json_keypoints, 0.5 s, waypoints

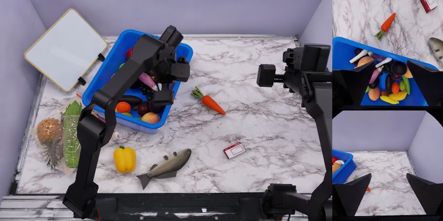R 354 -314 281, 78 -3 -63, -4 -100 0, 86. L 367 28 175, 14 -25 -96, -99 6 -16, 73. Camera -165 41 948, 49 0 -87, 1 -100 0
{"right": {"points": [261.0, -311.0, 356.8, 356.0, -261.4, 281.1, 352.0, -367.3, 281.0]}, "left": {"points": [350.0, 58.1, 290.2, 321.0, 30.6, 167.9, 412.8, 25.2, 182.8]}}

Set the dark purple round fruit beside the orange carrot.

{"right": {"points": [261.0, -311.0, 356.9, 356.0, -261.4, 281.3, 352.0, -367.3, 281.2]}, "left": {"points": [366.5, 108.3, 251.4, 308.2, 82.6, 139.4, 401.2, 88.1, 129.0]}}
